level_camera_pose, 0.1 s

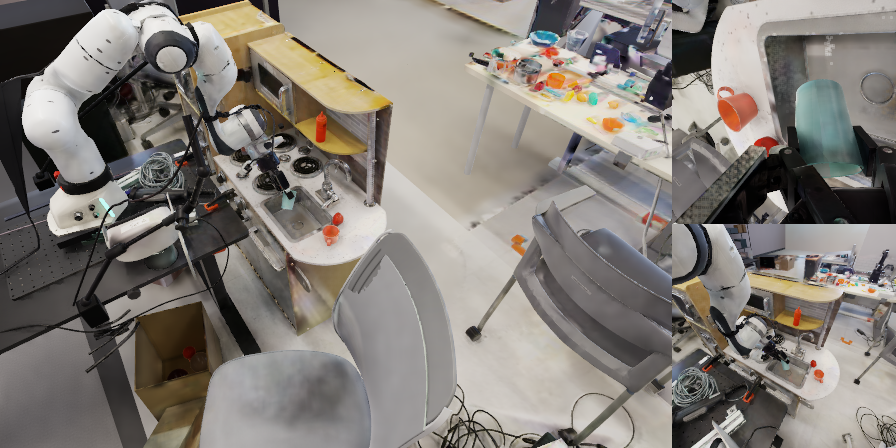R -170 1044 1143, 49 72 -50, -29 67 68, 46. Camera 1118, 0 72 69, 100 0 0
R457761536549572450471567568046

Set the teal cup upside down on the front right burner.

R450760544551572453435568533006
